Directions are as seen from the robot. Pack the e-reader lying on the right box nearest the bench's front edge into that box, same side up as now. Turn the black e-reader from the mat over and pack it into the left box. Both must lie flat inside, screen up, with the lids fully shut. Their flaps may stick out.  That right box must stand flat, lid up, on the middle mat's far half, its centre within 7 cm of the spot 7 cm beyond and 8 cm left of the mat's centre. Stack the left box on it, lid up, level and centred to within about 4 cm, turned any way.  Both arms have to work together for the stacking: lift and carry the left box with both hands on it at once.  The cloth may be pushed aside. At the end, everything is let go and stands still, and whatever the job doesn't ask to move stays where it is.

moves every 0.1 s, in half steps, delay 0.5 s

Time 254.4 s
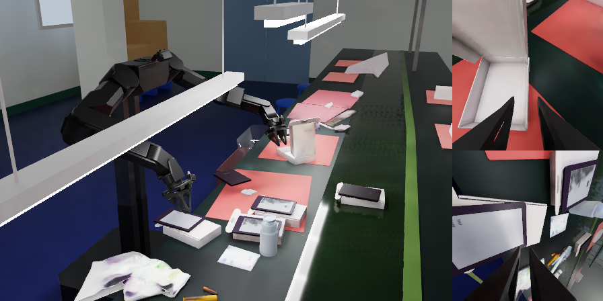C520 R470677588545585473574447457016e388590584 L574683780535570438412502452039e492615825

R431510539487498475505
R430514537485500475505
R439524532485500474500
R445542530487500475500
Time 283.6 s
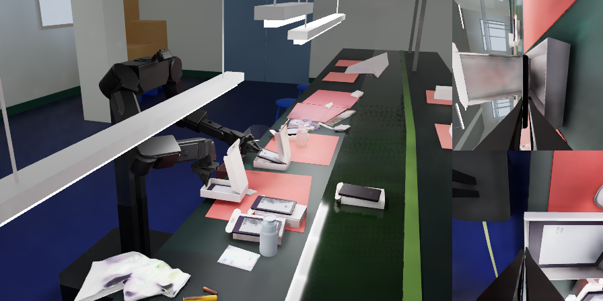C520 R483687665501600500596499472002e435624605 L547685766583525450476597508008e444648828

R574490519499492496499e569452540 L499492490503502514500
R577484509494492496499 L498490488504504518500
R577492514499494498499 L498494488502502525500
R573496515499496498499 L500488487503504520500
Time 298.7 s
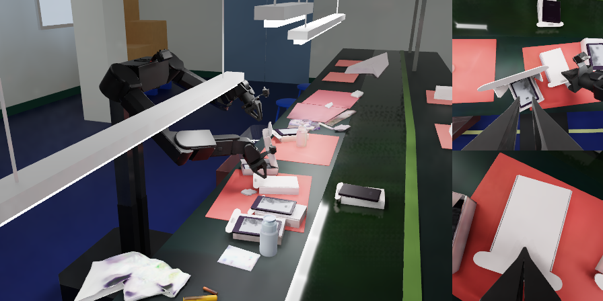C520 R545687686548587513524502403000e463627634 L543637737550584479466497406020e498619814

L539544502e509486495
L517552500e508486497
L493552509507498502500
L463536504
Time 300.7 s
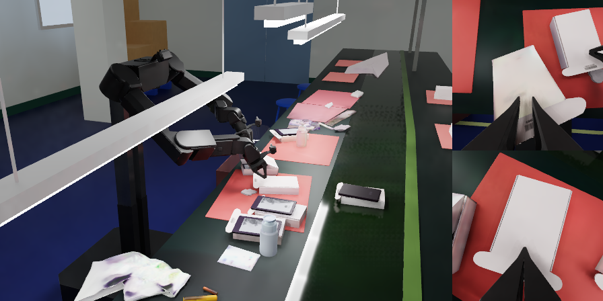C520 R545687686548587513524502403000e463627634 L530673737546587484471498404020e494626814

R501500502 L498544501
R499492515499492498500 L498536501
R496486525501486497500 L498530501
R492480549502476495500 L500510500
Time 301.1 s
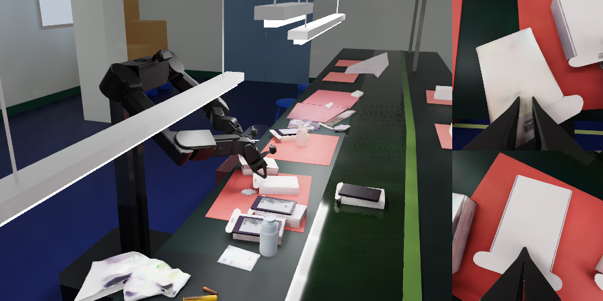C520 R545687686548587513524502403000e463627634 L527684737546587484470498405020e489632813

R489478567504470492500 L500494500
R491488548502480495500 L502492499
R491492554503480497500 L504486505500504500500
R489494572504472494500 L507474508499508498500
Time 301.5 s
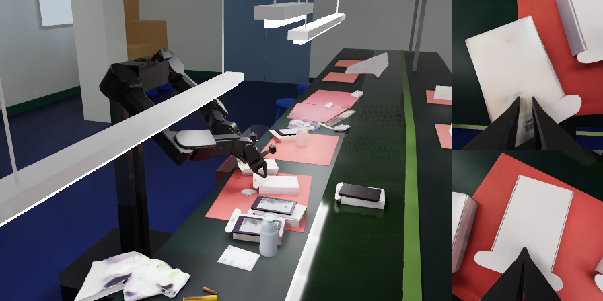C520 R545686688548586515527501404000e463627634 L526689737546587484470499405020e487635812

R491494571504476494500 L511470513499508496500
R492506568504474494500 L521472524496518495495
R494516568504466492500 L528476537494528494495
R500520538499482498500 L528484545500514494500
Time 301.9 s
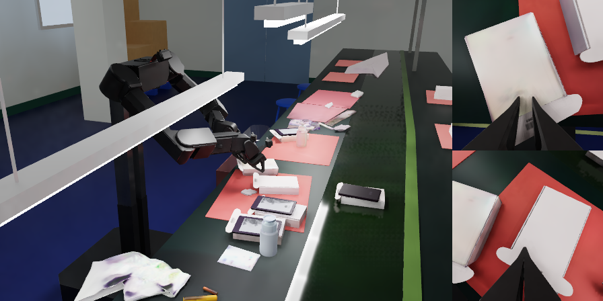C520 R543683697548584524543502410000e464626635 L526689737545588485471499404020e487635813

R508536516499490498500e505510528 L524494551501516496500
R510548516501484497500e504514530 L521500542495532498500
R506556506501492502500 L538500580500530494493
R501556502 L553504598503524490493e472438558
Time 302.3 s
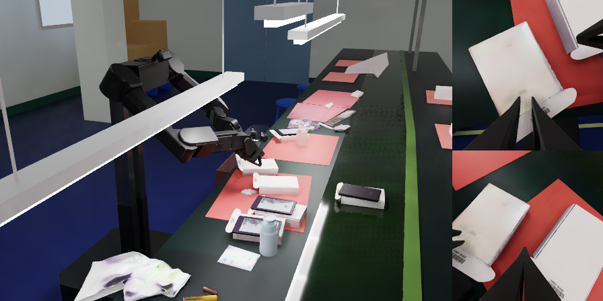C520 R541682712546580538562502422000e466626638 L528684739545586476458497409017e486630819

R495544498 L541522575500526494495e480464534
R492534501 L532540557498528494500
R493520504 L523552541501518497495
R492516507 L518552534506506498500
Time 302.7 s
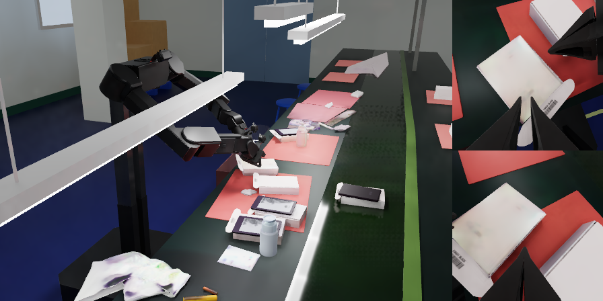C520 R542687717544578545572499431000e468626643 L531680745542582462438495422013e483620830

R492516507 L507546519504506501500
R494516506 L502540512503506503500
R494516506 L504528507
R493512504 L502526506
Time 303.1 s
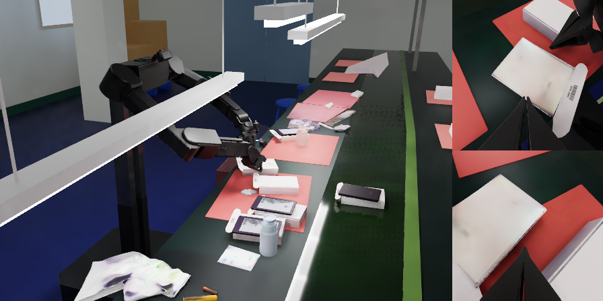C520 R543691717544578545572499431000e468627645 L537682754537577449421497439001e480612837

R496508501 L501526502
L498532501501502502500
L498532501
L500526506
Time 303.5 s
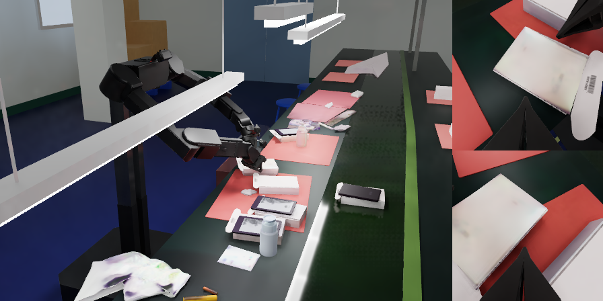C520 R542692717543578545572500431000e468627645 L538688758536578448418500443000e480613837

L500522506
L499522503
L499522503
L496520501
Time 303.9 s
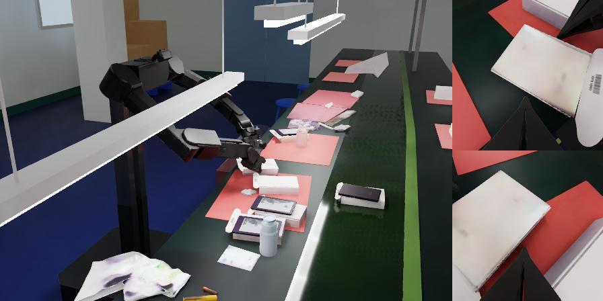C520 R542693717543579545572501430000e468628646 L539690757536577447417500444000e480614836

L497516503
L497516503
L497516503
L497516503
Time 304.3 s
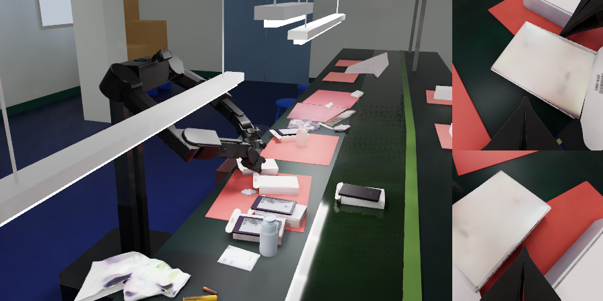C520 R542693718543579545572501430000e468628646 L539691758536577447417500444000e480614836

L499512503
L500506500
hold
hold
hold
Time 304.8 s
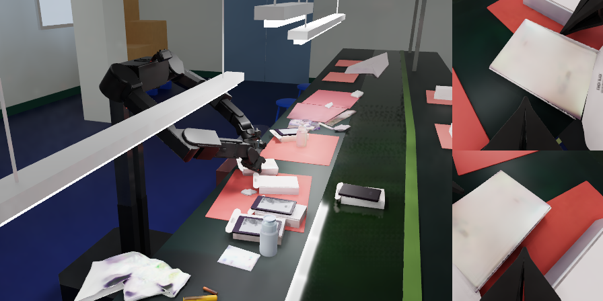C520 R542693718543579545572501430000e468628646 L539692758535578448417500444000e481615835

hold
hold
R503502501500498500500 L501500497
R505502502500496500500 L502500493500496500500
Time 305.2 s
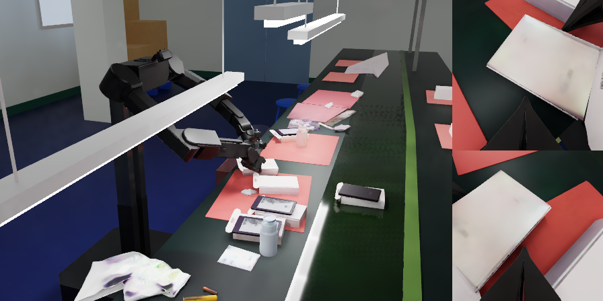C520 R542693718543579545572501430000e468628646 L538693758535578448417499444000e481615835

R508502504 L501500491
R508498506 L498496482
R506496511 L499494479
R505494515 L500494475
R502494518 L500494477
R500494519 L500492477
R499492522 L500492475
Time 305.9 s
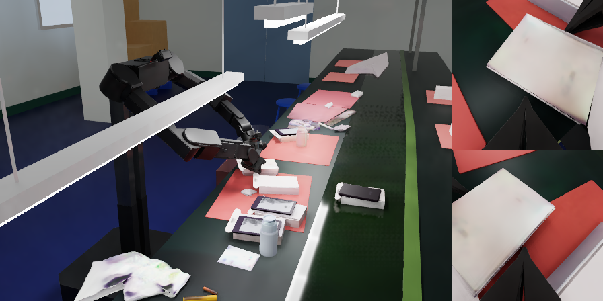C520 R542695719541579546573501432000e469628648 L539694757536578449418500442000e481616834

R497490522 L500488477
R497486522 L500484477
R496478520 L501476478
R496470520 L501466478
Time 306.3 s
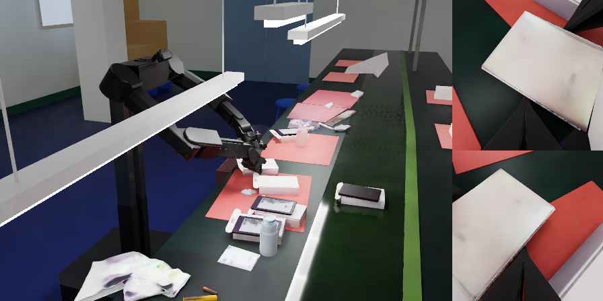C520 R542695719542579544572500431000e469628649 L539695756535579451419499441000e481617833

R498454520504494499500 L499452477495502498500
R500438519505494496500 L500438477492502496500
R506422517506494494500 L501426472492506494500
R508412516507496496500 L505418473492504494500
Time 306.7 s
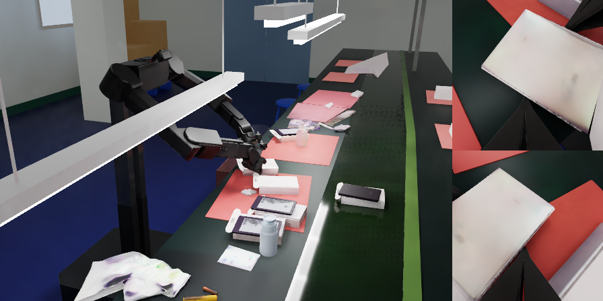C520 R543695719542580543572500430000e469628649 L539695756535580452419500441000e481617833

R510410516507498496500 L507414472490504495500
R507412514508496493500 L505416473491506493500
R503424516508496493500 L504426475491504493500
R503434516507496496500 L501436472492504494500
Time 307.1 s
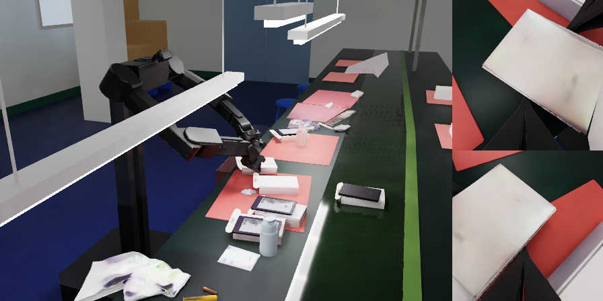C520 R541693720540582542573500431000e470627648 L538692757534582453420500440000e481616834

R501450516507496496500 L500452475492504496500
R505458515506496494500 L502460474490504495500
R503464514507496496500 L502464474492506494500
R503466516507496496500 L502466474492506494500
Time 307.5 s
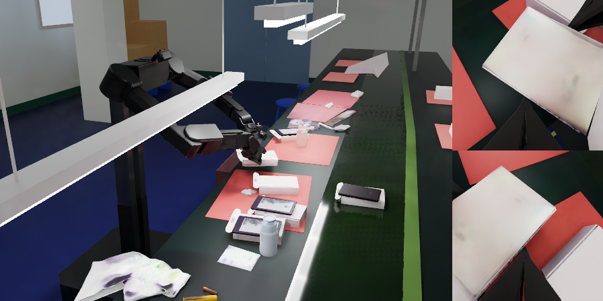C520 R542683720540582541572499431000e470624645 L539683757535581453420500440000e481611837

R503466516507496496500 L502466474492504494500
R503466516507496496500 L502466474492504494500
R499472515507496496500 L500470475492504496500
R496482518506496498500 L497480480495504498500
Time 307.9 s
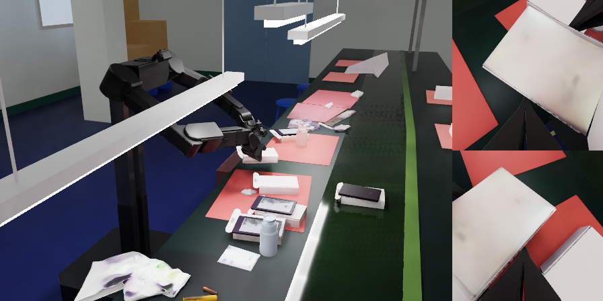C520 R542680720540581542572499431000e471623644 L539681757535581453420500440000e481610837

R492490520 L496488482
R493492522 L497490484
R493492522 L497490484
R493492522 L497490484
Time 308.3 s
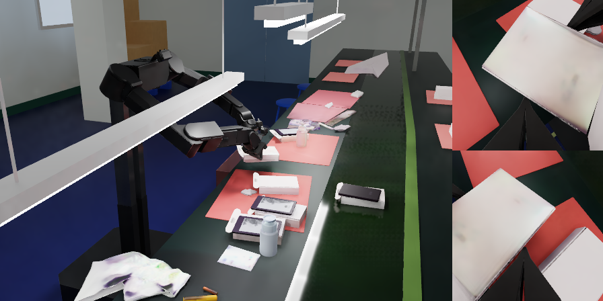C520 R543677719542580542572499431000e471622644 L539678756536580452420500440000e481610838

R493492522 L497490484
R493492522 L497490484
R493492522 L496490482
R493492522 L497490484
R493492522 L497490484
R493492522 L497490484
R494492519 L498490482
R494492515 L499490477
R496492508 L502490470496504499500
R500492500 L504490463496506499500
R504494488502500499500 L509494452495506498500
R507496483 L513498447496506499500
R509498478502502499500 L517500439496506501500
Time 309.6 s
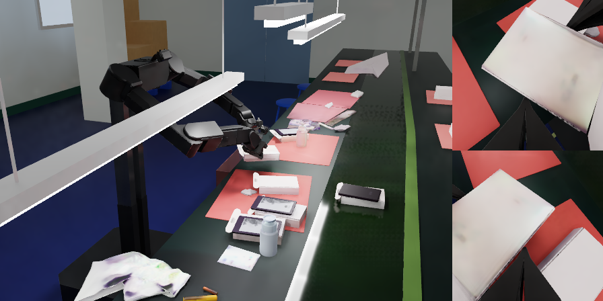C520 R543676719542580543572499431000e471622643 L539678756536580452420500440000e481609838

R512496473 L520500436496506499500
R512496468503502501500 L520502430496508499500
R515494465503504501500 L519506428498510501500
R517494463 L519508426498508501500
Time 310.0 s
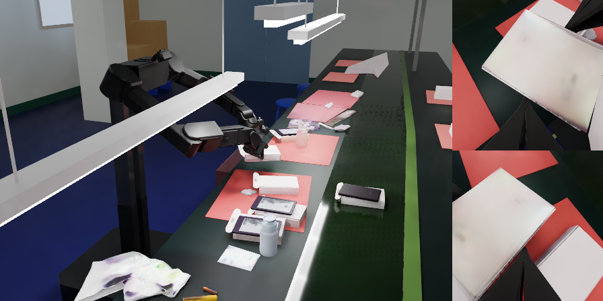C520 R544676715542580543572499430000e470621640 L541676752535580451419500442000e483611836

R519494462504502499500 L519506426498508501500
R519494462504504499500 L516508425498508501500
R519494464502504499500 L519508426499508503500
R519492462502504499500 L516510425499510503500
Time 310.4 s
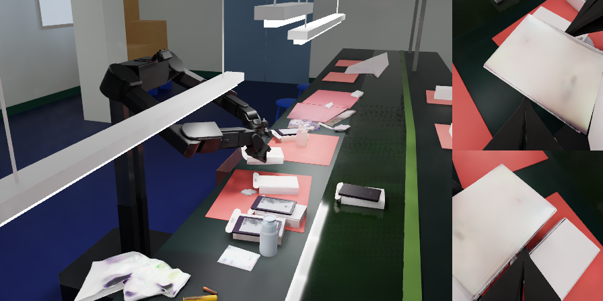C520 R547676706544580541569499428000e469620636 L546675743534579449417500444000e488615829

R521490463e497498492 L519510426498508501500
R521490463504504499500 L517510426499508503500e527524436
R521494463504506499500 L514512425499510503500
R517498464 L515512427497506503500
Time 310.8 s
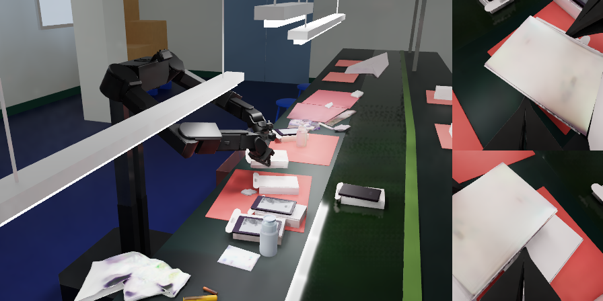C520 R550676695545580539567499425000e467618632 L551675731533579448415501447000e494618820

R522494465502502499500 L519504428498506501500
R522494471 L518506435498508501500
R517500475502504499500 L511512439498508501500
R513506483 L505520447
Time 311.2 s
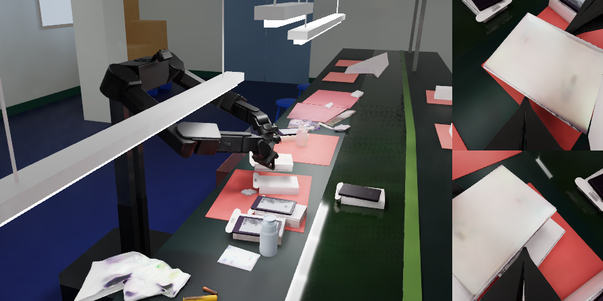C520 R554676684547580538563500423000e466617629 L556675721530579447412501452000e499621810

R511508488 L500524451
R509510495 L497526461
R510514503502500499500 L495530468501506502500
R506518511 L492532475503506503500
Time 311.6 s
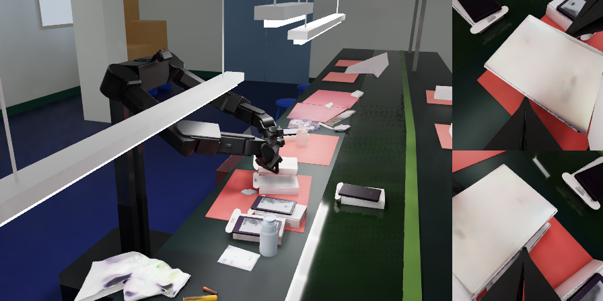C520 R557676674548580536561499421000e466614628 L561675711529578445411500454000e503622800

R504524518 L492536482
R502526525 L491534486
R499530528 L490534489
R496528527 L488534489
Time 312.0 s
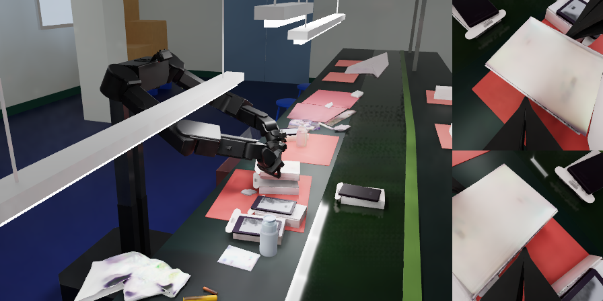C520 R559679668549579536559500419000e467614628 L563677705528577443411500455000e505622794

R494530525 L485534488
R491530524 L485534488
R491530524 L484534491
R490526520 L484530495
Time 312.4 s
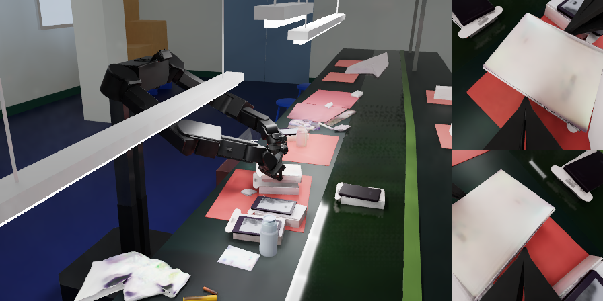C520 R560681667551578537558500419000e468614629 L564681704527578444410500456000e506623791

R491524518 L483528500
R491520511 L485524505
R491518505 L487522513
R490516497 L490520520
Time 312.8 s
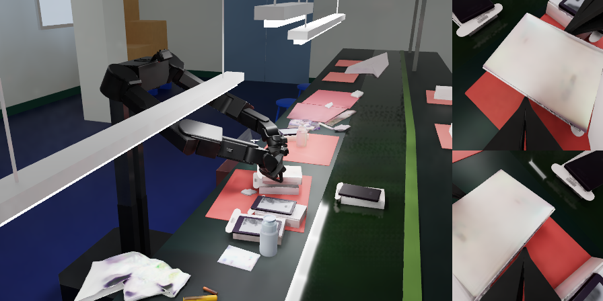C520 R561683667551578537558500419000e468615631 L564683704528578444410500456000e506623790

R491514486 L493518528
R492508471 L493512534
R493504456495502504500 L493508542
R494492439494504502500 L497498552
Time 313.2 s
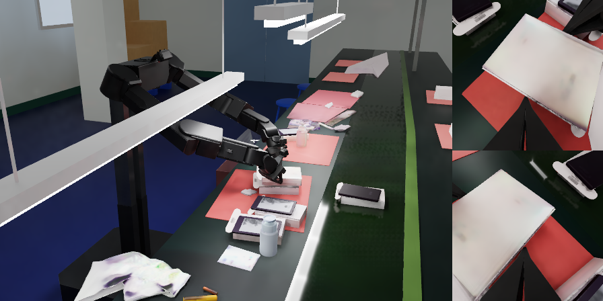C520 R561684667550578538559501419000e469615631 L564684703527578443410500457000e506623790

R497478423494506500500e481490462 L504492566505496502500
R497462410494508500514 L508478573505494502514e483494555
R499452411496510501508 L506468572503494503508e481490555
R492444420496506499515 L498462566501496502515
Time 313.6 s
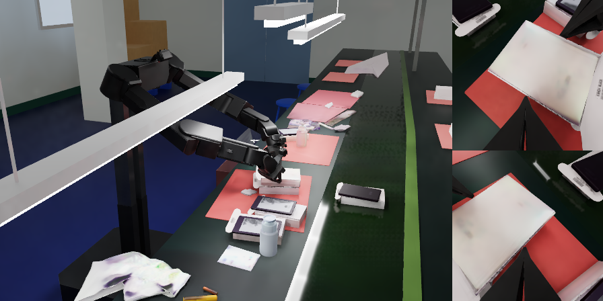C520 R559684669549577541562502422000e468615631 L563682705526577442409500459000e506623793

R487438426497506499508 L489466572505498502508
R468446439498506501523 L477466569505496502524
R458452447496506499519 L468468566504496501520
R455466467497502499532 L461486554503498503533
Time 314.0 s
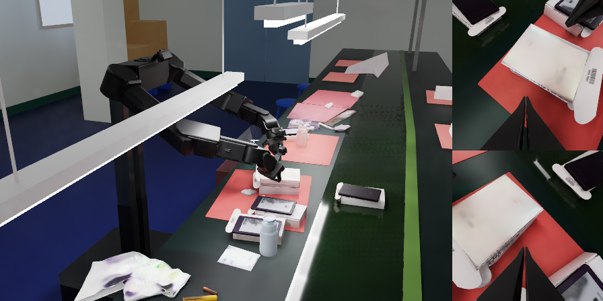C520 R558679661548578540563502422006e465613625 L564675713526577442409500459005e504620801

R461486478500502500524 L464504542503498503524
R465504485499504503512 L474510534503496503513
R468512479499506504500 L478512533506496504500
R478512474499504504500 L489514529506496504500
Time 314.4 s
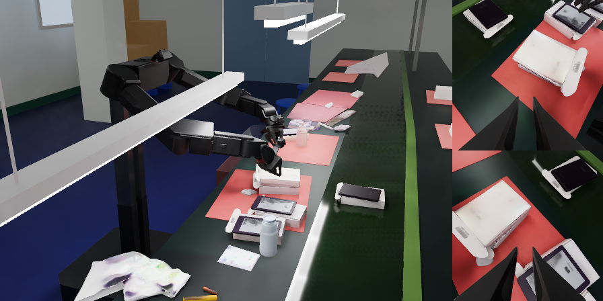C520 R554666652548579538562501421029e460609616 L561664724526577442409500459028e501616811

R483512470498506505500 L490516527504496505500
R483512468498508505500e476514487 L489520529504496505500
R479510469499506503500e473516484 L488520532506496504500
R478514472499508503500 L488518532506494504500
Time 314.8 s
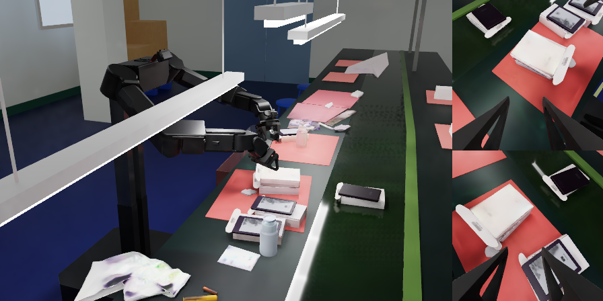C520 R548660652549578539563499422057e453609609 L555660728526576441409500460055e497614819

R479518469497508503500 L490516527504494505500
R483516470497506503500 L490520527504496505500
R487518469496506506500 L495522527506496504500
R491518467498506505500 L498522526506494504500
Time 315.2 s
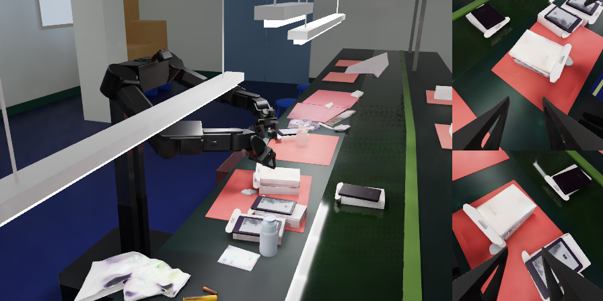C520 R546659653549577540563500422057e451610608 L553658730526576441408500460055e496613821

R493516468497508503500 L500522523506494504500
R494518464497508503500 L499522522506496504500
R493518467498506505500 L499524522506496504500
R495520466498508505500 L501524523506494504500e489510506
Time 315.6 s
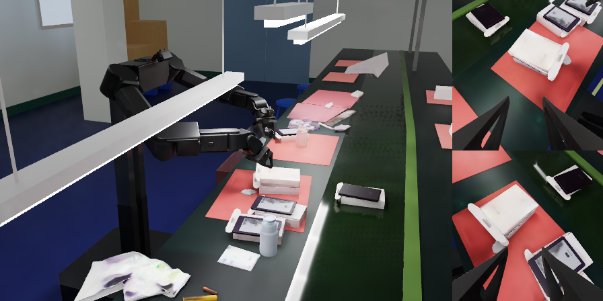C520 R543658653549577541563501422057e448611606 L552658731526576441408500460055e495613823

R496520463496510506500 L502520518503496503500
R495518472498508505500 L504510511
R498512482 L504504507
R501506489 L504502507
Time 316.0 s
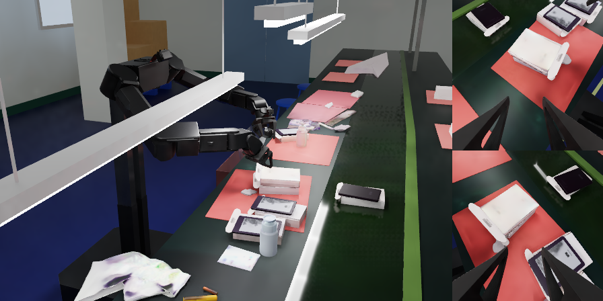C520 R543658653549577541563500423057e448611606 L551658731526577441408500460055e494613823

R500502494 L504504505
L504502505
L504502505
hold
